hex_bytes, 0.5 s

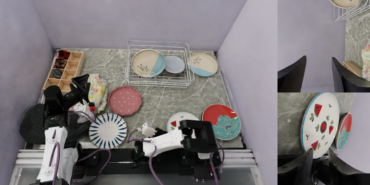R 196 882 284, 42 50 75, 40 -85 34, 31. L -196 686 467, 69 12 71, 0 99 -17, 50. Camera 964, 4 86 52, 100 -4 0

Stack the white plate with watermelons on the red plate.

7AF7617D18648FB792A098008008008008008006CE
